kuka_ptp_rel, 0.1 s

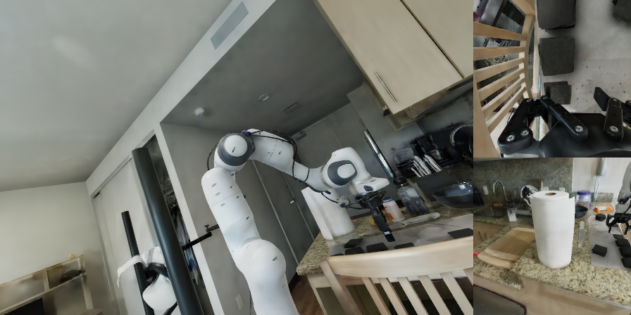R joints -6 -6 -1 -138 0 132 47, 478 -58 40, 0 1 -100, 83 56 1, 75. Camera -203 -599 346, 41 89 22, 87 -31 -38

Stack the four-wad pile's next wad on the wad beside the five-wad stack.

PTP_REL {A1 0.75, A2 -0.12, A3 1.04, A4 -0.13, A5 0.14, A6 0.07, A7 2.49}
GRIP(74.1)
